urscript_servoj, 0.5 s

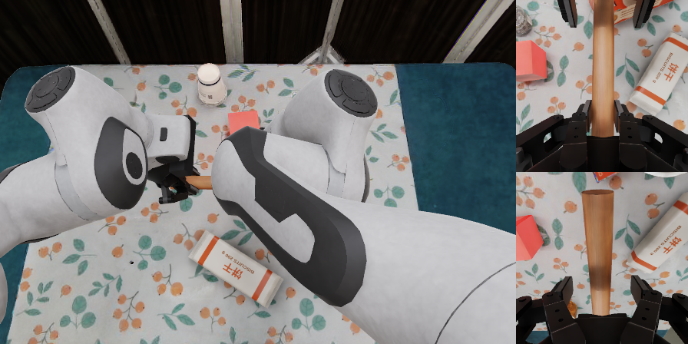R joints -1 3 25 -136 32 143 42, 469 3 186, 0 36 -93, -100 -2 -1, 65. L joints -16 -1 6 -140 -30 139 57, 470 114 176, 0 -33 -94, -100 -2 0, 25. Camera 236 -14 844, 36 0 -93, 2 -100 1
servoj([-0.0260, 0.0471, 0.4347, -2.3693, 0.5522, 2.4931, 0.7386]) # right
rq_move(59) # right
servoj([-0.2761, -0.0151, 0.1031, -2.4508, -0.5222, 2.4304, 0.9879]) # left
rq_move(180) # left

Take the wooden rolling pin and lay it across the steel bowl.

servoj([-0.0149, 0.1125, 0.4392, -2.3549, 0.5566, 2.5423, 0.7413]) # right
servoj([-0.2761, -0.0151, 0.1031, -2.4508, -0.5222, 2.4324, 0.9879]) # left
rq_move(255) # left
